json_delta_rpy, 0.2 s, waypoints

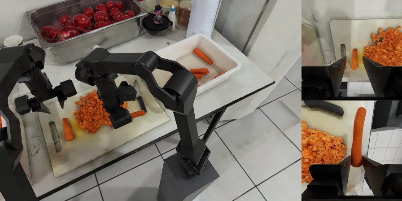R 246 -66 87, -25 -1 -97, -97 -1 25, 23. L 388 118 97, -3 0 -100, 0 -100 0, 42. Camera -112 -5 700, 51 -27 -82, -47 -88 1

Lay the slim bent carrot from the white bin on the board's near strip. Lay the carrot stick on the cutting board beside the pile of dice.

{"right": {"position": {"x": -5.4, "y": 9.4, "z": -40.4}, "rotation": {"roll": -0.5, "pitch": 1.5, "yaw": 0.1}, "grip": 0.00}, "left": {"position": {"x": 0.2, "y": -0.1, "z": 0.2}, "rotation": {"roll": 0.0, "pitch": -0.1, "yaw": 0.1}, "grip": 0.49}}
